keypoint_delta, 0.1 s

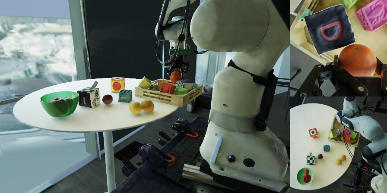R 187 238 1089, -1 100 -3, -100 -1 1, 69. Camera 325, 0 31 95, 100 0 0

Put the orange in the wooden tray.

R499503509463499508543501507
